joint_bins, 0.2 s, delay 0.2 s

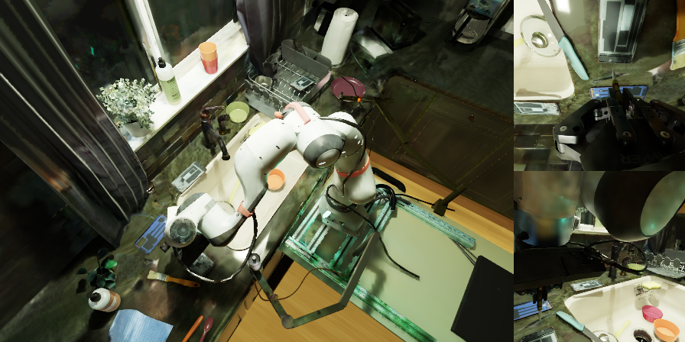R joints 42 25 20 -105 -43 134 87, 557 -404 112, -1 -41 -91, 100 1 -2, 19. Camera 652 64 1182, -41 -32 -85, -62 79 0

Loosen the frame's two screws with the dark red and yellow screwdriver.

128 128 127 128 128 128 128 0
